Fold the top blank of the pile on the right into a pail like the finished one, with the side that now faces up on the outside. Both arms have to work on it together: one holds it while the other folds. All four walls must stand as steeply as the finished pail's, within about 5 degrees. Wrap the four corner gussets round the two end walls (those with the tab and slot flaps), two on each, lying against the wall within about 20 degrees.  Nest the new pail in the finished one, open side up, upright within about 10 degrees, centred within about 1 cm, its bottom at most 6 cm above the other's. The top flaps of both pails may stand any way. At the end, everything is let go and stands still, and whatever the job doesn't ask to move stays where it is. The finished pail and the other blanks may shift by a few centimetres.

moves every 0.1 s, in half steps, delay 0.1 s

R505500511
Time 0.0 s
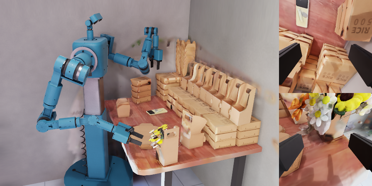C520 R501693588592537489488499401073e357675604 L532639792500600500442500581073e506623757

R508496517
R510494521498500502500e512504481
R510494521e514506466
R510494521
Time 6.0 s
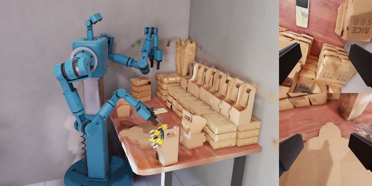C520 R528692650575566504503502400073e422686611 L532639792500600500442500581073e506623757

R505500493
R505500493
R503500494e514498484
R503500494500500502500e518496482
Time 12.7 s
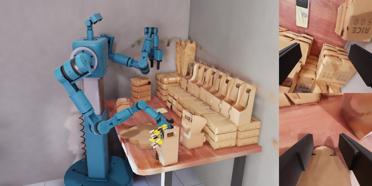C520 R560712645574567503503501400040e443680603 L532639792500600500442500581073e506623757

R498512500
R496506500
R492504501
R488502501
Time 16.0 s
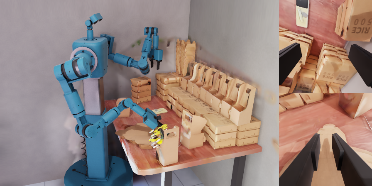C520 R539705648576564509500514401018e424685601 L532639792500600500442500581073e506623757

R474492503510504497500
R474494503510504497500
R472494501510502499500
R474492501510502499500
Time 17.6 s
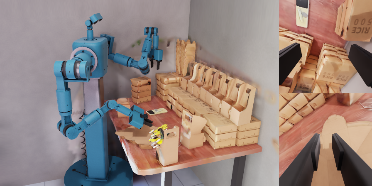C520 R518698649582554519494542410018e395687603 L532639792500600500442500581073e506623757

R474494501508504499500e456494517
R472494503512502499500
R480496500508502499500
R480498498508502497500
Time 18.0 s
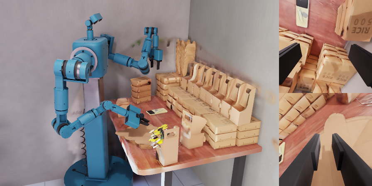C520 R513696649583551521492548413018e385685604 L532639792500600500442500581073e506623757

R474498501510504497500
R470504499510504499500
R472500501512504497500
R472500499512504497500
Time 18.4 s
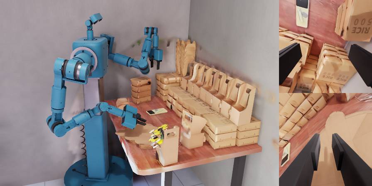C520 R508696649585547522491555417018e377683605 L532639792500600500442500581073e506623757

R476502499510502499500
R476504499508502499500
R474502499510504497500
R472502499512504497500
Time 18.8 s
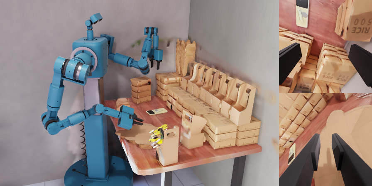C520 R503695649587543524491562422018e367680606 L532639792500600500442500581073e506623757

R470504499512504499500
R470504497510504499500
R478502498508504499500
R478502500510504499500
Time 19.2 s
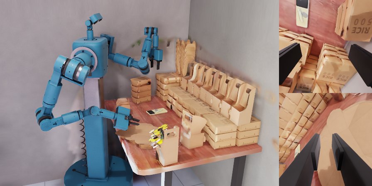C520 R497695648588539525490568427018e357674609 L532639792500600500442500581073e506623757

R474502499512504497500
R472504497510504497500
R472502499512504499500
R472504499512504499500
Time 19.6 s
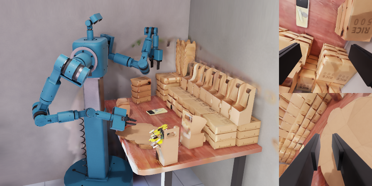C520 R491695648590535526490574434018e349669613 L532639792500600500442500581073e506623757

R478502500508502497500
R476502499508504499500
R472502499512504499500
R472504499512504497500
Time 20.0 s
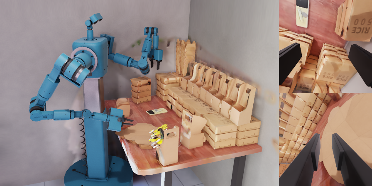C520 R486695648591531526490579440018e342663618 L532639792500600500442500581073e506623757

R472504497510504497500
R472502499512504499500
R478502498510504499500
R478502498508504499500
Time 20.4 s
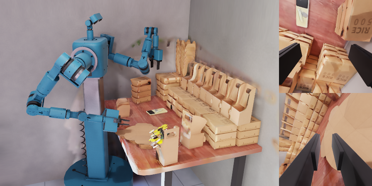C520 R480695648593526526491584447018e336656624 L532639792500600500442500581073e506623757

R474502499510504497500
R472502499512504497500
R472504499512504499500
R474502499512504499500
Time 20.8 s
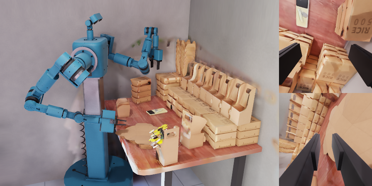C520 R475695648594522525491589455018e332651628 L532639792500600500442500581073e506623757

R480502498508502497500
R478502498508502497500
R474502499512504499500
R472502499512504499500
